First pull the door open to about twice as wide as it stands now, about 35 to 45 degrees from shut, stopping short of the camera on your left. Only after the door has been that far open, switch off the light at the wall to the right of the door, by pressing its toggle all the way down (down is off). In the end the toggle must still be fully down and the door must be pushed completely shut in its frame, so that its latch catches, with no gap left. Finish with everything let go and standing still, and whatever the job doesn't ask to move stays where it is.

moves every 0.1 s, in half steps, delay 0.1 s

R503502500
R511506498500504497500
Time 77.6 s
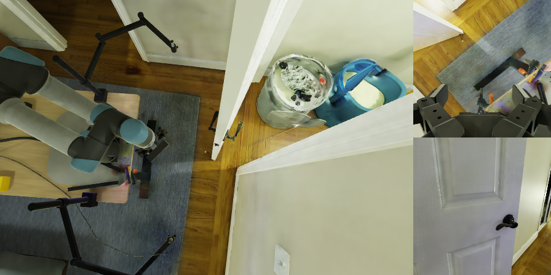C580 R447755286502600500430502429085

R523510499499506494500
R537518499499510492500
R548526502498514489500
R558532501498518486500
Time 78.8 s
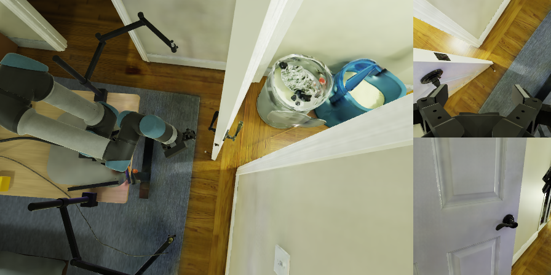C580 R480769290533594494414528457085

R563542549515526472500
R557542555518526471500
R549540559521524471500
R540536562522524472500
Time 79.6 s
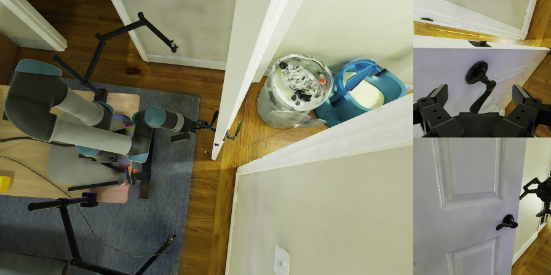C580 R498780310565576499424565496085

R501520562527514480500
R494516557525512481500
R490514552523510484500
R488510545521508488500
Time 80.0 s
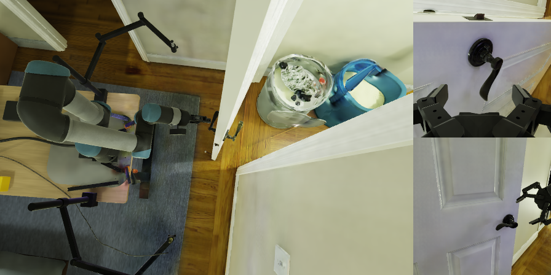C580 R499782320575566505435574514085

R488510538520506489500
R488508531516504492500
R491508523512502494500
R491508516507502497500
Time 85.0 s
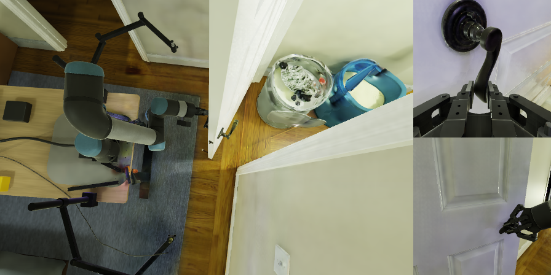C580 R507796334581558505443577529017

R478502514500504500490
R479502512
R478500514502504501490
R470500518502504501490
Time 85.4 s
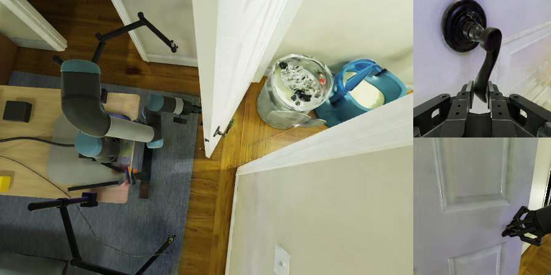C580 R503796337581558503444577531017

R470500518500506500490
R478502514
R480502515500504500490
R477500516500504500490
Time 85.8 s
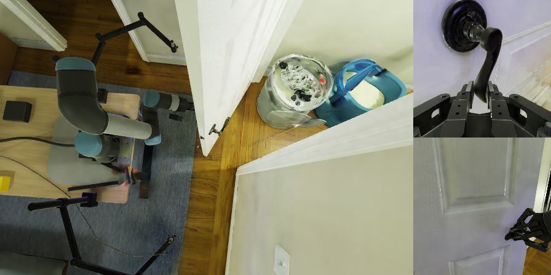C580 R498796339581558501445577532017

R471500521500506500490
R471500521
R480502515502504501490
R480502515
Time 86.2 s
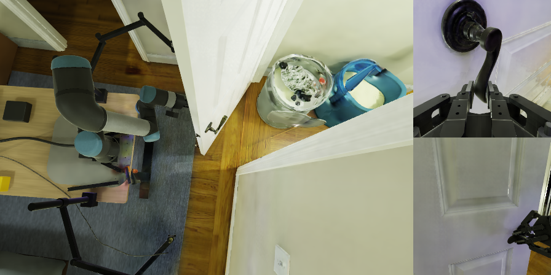C580 R494796342581558498446577534017

R479500517500504500490
R472500522500504500490
R472500522500506500490
R480500515
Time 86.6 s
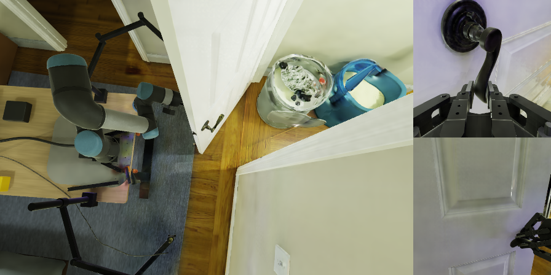C580 R490796345581558496447577536017

R480500518500504500490
R477500518
R471500524500504500490
R474500523500504500490
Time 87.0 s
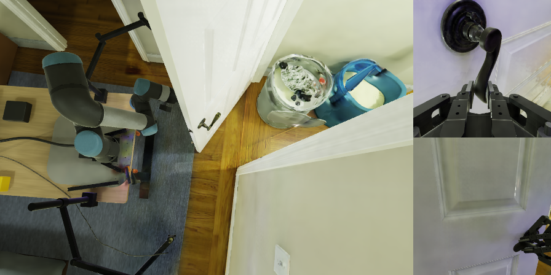C580 R486796348581558494448577537017

R481500516
R481500516500504500490
R480498518
R474500523502506501490
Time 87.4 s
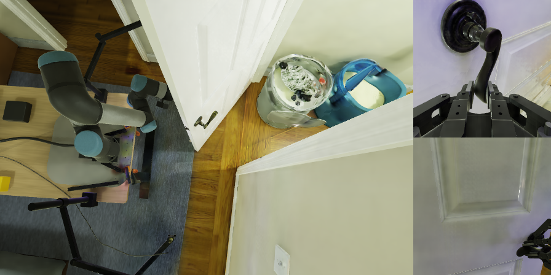C580 R483796351581558492449577538017

R475500522
R483500517
R483498517500504500490
R482498519
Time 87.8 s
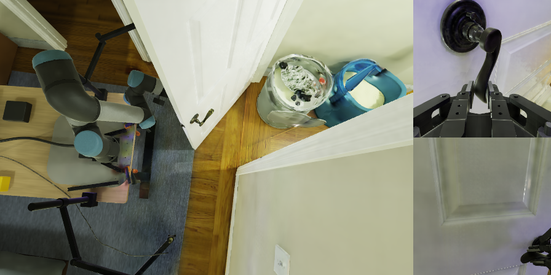C580 R479796354580559490450576540017

R476498524500506500490
R477500523
R483498517500504500490
R486498517
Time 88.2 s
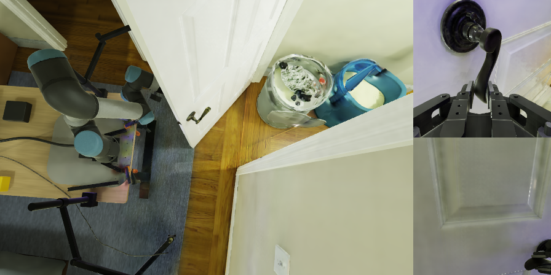C580 R475796358580559487451576542017

R486498517500504500490
R482498519
R485498518501504498490
R487498515
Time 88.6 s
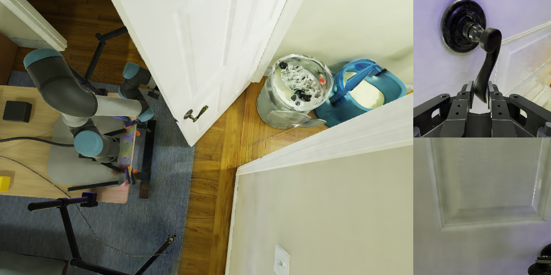C580 R472796360580559485452576543017

R488498514501504498490
R492498511
R492500511
R492500511500502500490
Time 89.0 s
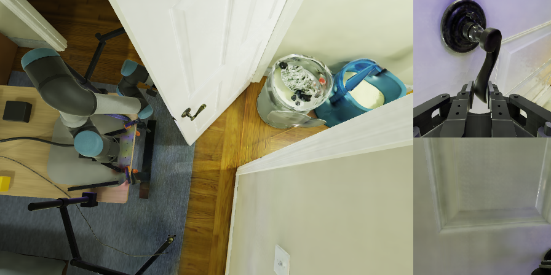C580 R470796362580558484453577544017

R492500511
R492500511
R493500510
R493500510
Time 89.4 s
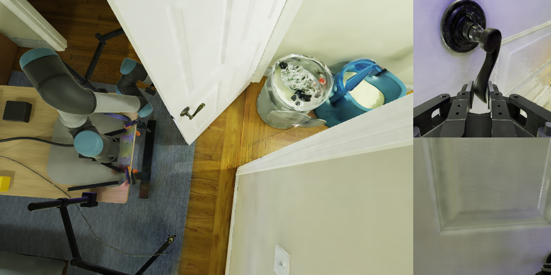C580 R469796364579558483453577544017

R494498508500502500490
R495498507
R495498507
R497500508
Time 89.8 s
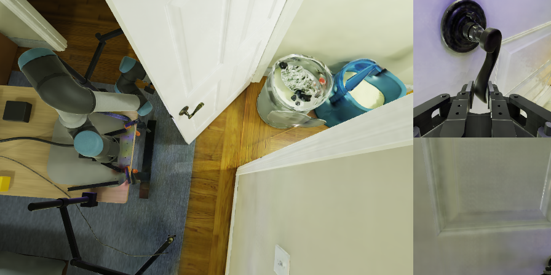C580 R468796365579558482454577545017

R497500508
R495500507
R495498507
R495498507500502500490
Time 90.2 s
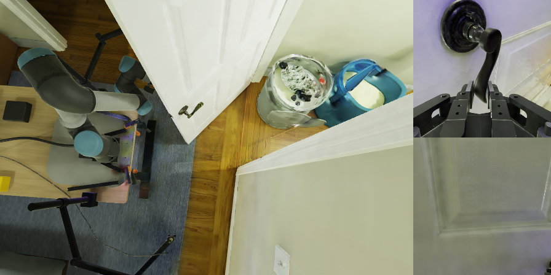C580 R467796366579558482454577545017

R498498506
R497498505
R495498507
R495498507
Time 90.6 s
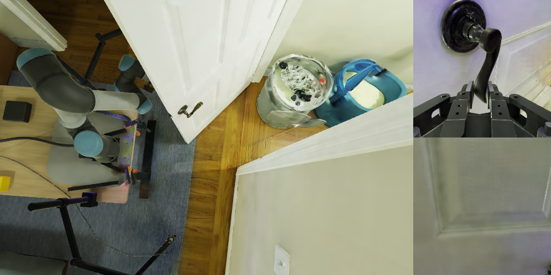C580 R466796366579558481454577545017

R498500506
R499498504
R499498504
hold
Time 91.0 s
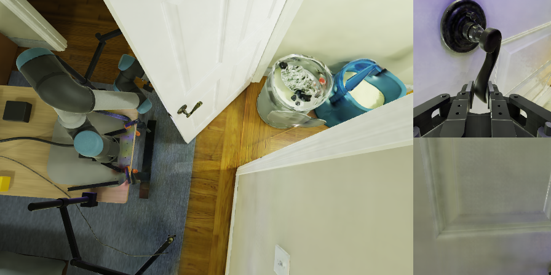C580 R466796367579558481454577545017

hold
hold
R500498503500500500540
R500498503500500500540
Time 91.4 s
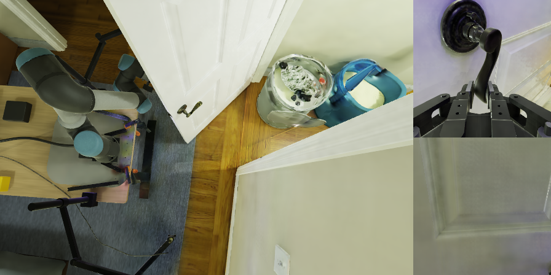C580 R466796367579558481454577545017

R500496503501500498540
R498496503501500498540
R498494503500500500540
R495496504499500502536
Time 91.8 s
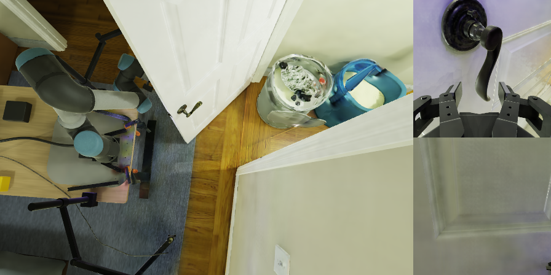C580 R466795367579558481455577545055

R495490504500500500524
R491490506500500500512
R495492504
R497498500
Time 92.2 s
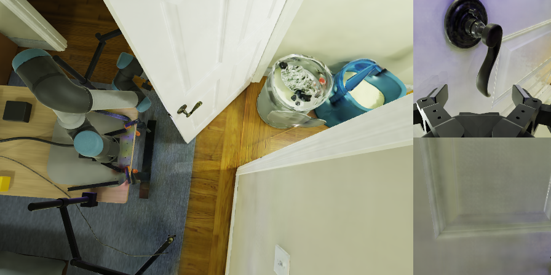C580 R465794368579558481454577545085

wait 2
R495498497
R484490491499500504500
R465480483499500509500
R444472473500500514500
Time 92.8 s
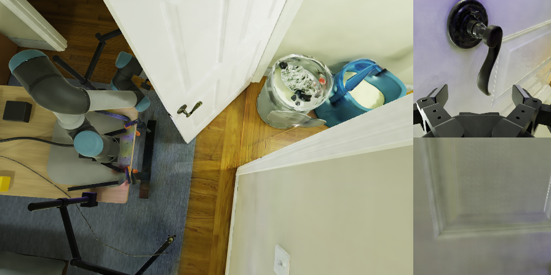C580 R463792368578559481453576545085

R426470463497498518500
R410472454498498520500
R401478445497498522500
R395486441498500523500
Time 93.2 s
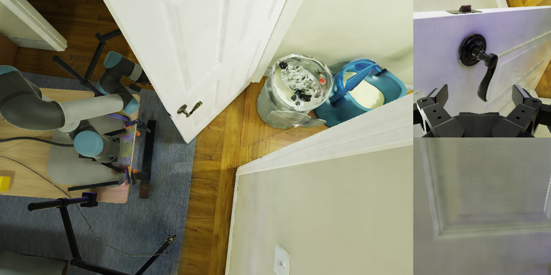C580 R450787361571568481445571544085

R394496438498500520500
R399504441499502519500
R412508448497502518500
R431510459497500515500
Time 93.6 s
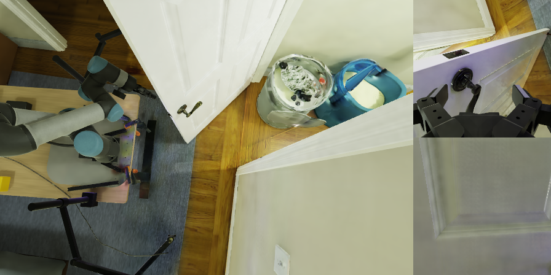C580 R431786350562576480436564543085

R456510472499500509500
R479508485
R493504495
R497504498
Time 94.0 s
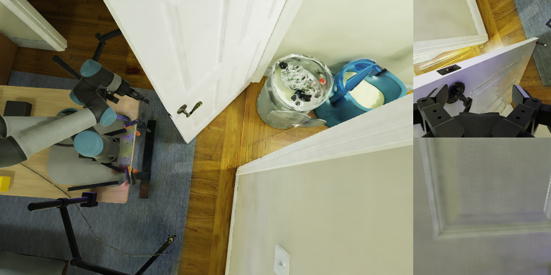C580 R424786346558579479433561543085

R498504499
R498504499
R498504499
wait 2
R503502495
R514498483498502503500
R531492463497506508500
R547484443496508512500
R558478424497510515500
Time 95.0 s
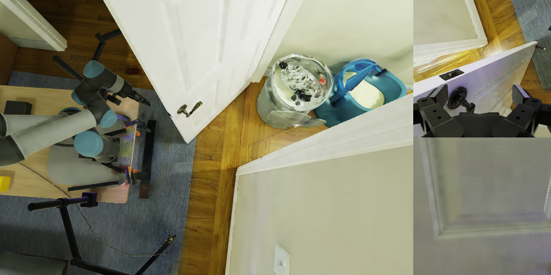C580 R427786341555580477432559544085

R562474409498512516500
R561470396500512514500
R555466387501512513500
R547464381502512511500
